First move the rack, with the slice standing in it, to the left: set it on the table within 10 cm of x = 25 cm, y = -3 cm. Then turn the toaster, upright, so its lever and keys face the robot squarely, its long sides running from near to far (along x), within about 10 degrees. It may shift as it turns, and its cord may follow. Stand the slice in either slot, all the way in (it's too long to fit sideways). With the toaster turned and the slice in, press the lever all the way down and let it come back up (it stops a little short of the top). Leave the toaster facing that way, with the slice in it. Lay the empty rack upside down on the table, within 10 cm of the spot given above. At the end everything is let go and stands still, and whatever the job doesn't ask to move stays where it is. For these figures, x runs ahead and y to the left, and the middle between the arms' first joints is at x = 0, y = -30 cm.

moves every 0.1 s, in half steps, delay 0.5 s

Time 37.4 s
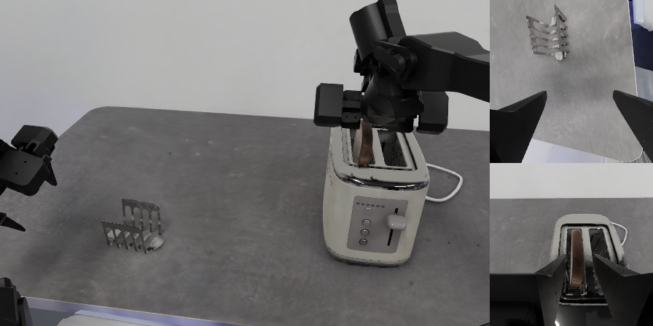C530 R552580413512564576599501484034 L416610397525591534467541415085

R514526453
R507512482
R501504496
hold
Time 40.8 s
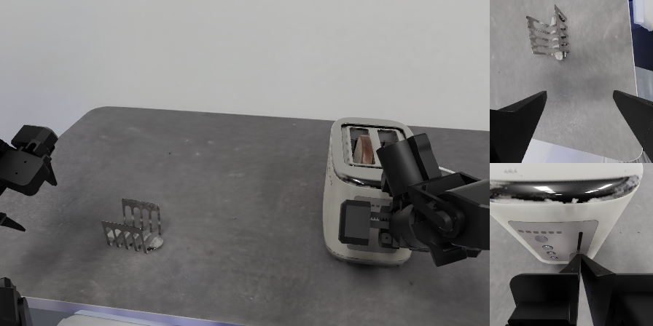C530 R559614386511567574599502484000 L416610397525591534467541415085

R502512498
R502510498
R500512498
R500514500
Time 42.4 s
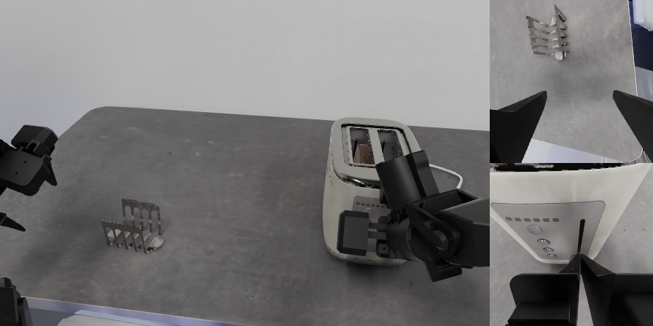C530 R559618386511565575599503484000 L416610397525591534467541415085

R500504498
R502504498
R502504498
R500504498
R500494498
R500480498
R500472498
R500472498
R502472498
R502470498
R500470498
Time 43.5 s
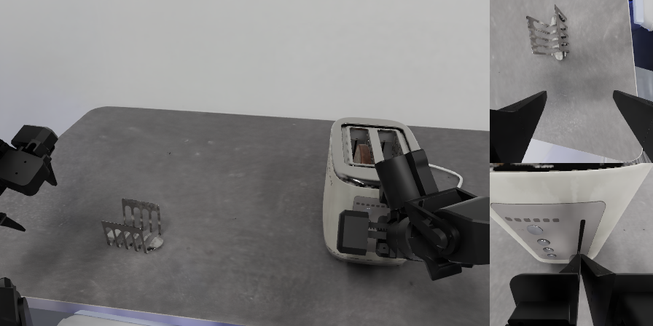C530 R559618386511565575599502484000 L416610397525591534467541415085

R500470498
R500470498500500500514
R499468496502500500511
R499470494502500500510
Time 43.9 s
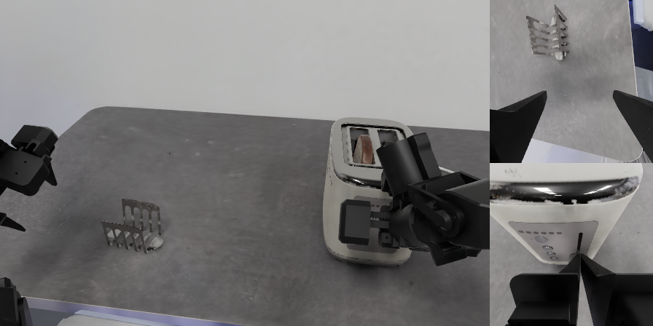C530 R559612386511567574599502484000 L416610397525591534467541415085

R499468494
R499474496
R499474494500500502529
R498472490500500502529
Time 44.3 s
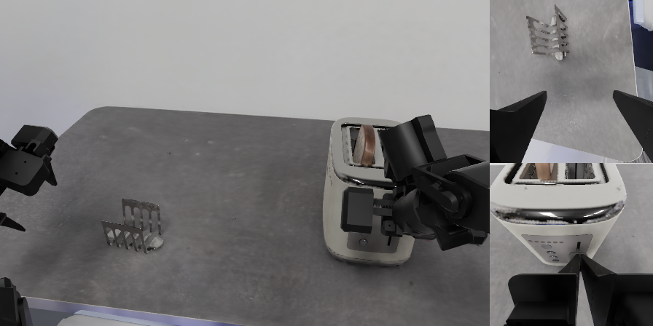C530 R559607385511567573599501484009 L416610397525591534467541415085

R498470488500500502516
R500470488
R500470490
R499480494
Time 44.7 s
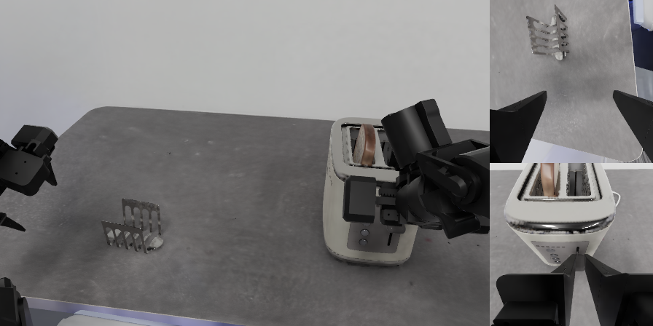C530 R559602384511567574599501484018 L416610397525591534467541415085

R500490498
hold
hold
hold
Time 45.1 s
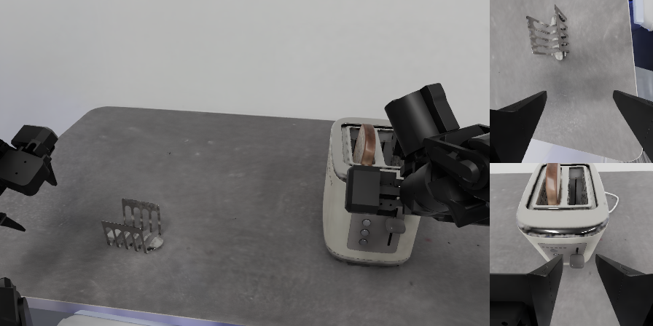C530 R559596382510567573599502484041 L416610397525591534467541415085

L502502502503504504500
L509510506508516513500
L516520511517530523500
L525526516525544534500
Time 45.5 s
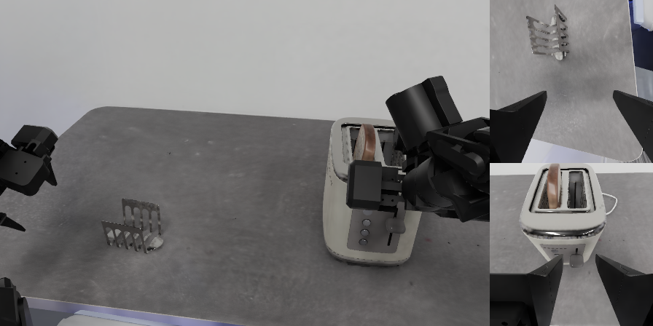C530 R559594381510567574599502484041 L416610397525591534467541415085

L534528520532556541500
L543528525537564546500
L551526525544566549500
L557522522550564548500
L564516517551562543500
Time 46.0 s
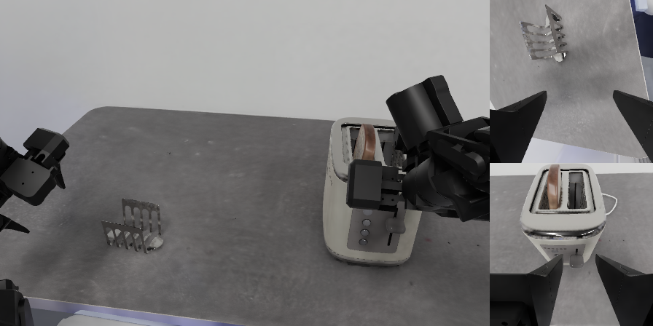C530 R559594381510567574599502484041 L418613399520590538451543424085

L565510510552556539500
L564506504549550536500
L557502498546542528500
L548498493539534521500
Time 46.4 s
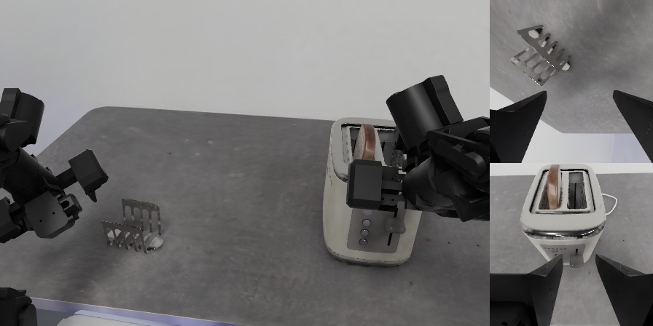C530 R559594381510567574599502484041 L426618404513582555413536467085

L535498493527524515500
L520500496516514509500
L508500499507506503500
hold
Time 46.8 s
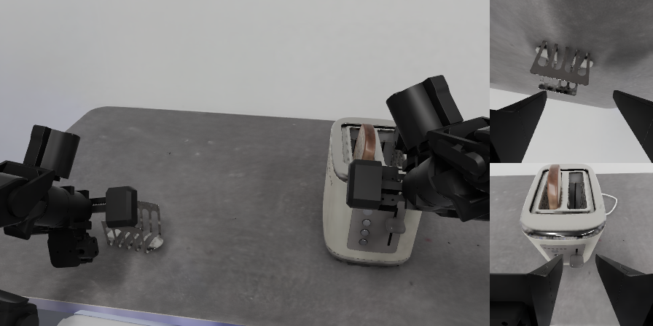C530 R559594381510567574599502484041 L439620407520563575402515514085

hold
hold
hold
L500512502
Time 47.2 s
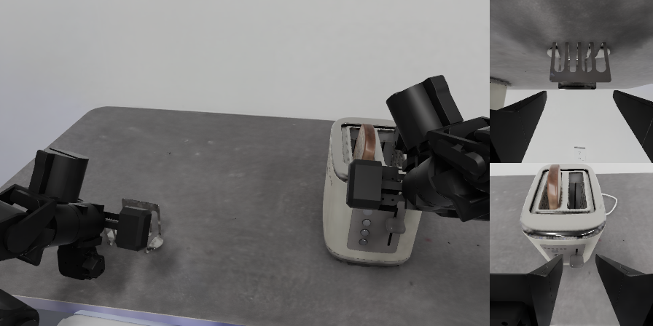C530 R559594381510567574599502484041 L445619406526552581405502530085

L501524506500498500500
L502528510
L503524508
L501522504
L500518502
L502516502
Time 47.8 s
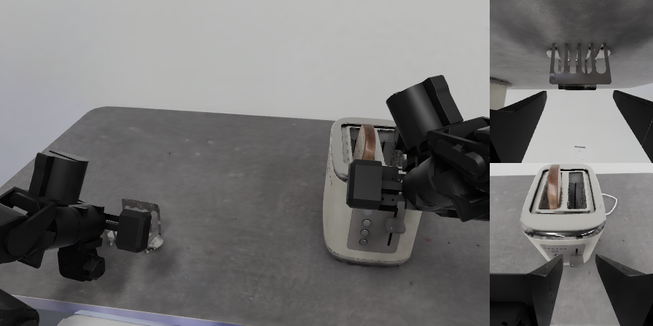C530 R559594381510567574599502484041 L445620406527552581405502530085

L500512502
L500506500
L500502500500500500495
L500502500500498500495
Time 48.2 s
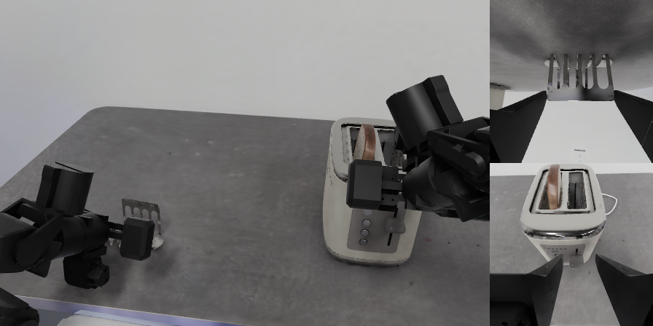C530 R559594381510567574599502484041 L446626408526552582404502530085

L500500500500500500495
L500498500500500500495
L500498502500500500495
L500500500500500500495
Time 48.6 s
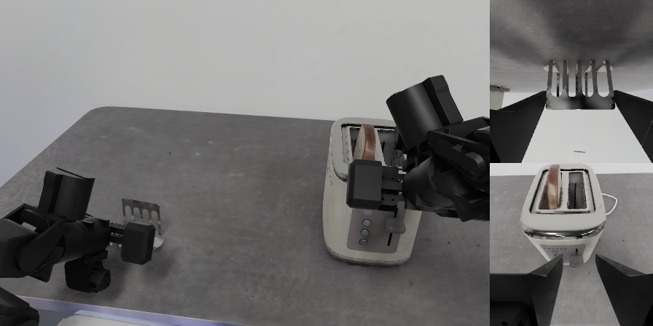C530 R559594381510567574599502484041 L446628408526552582404502529084

L498488502502500500508
L498476502502498498500
L500478502
L498482511502496491500
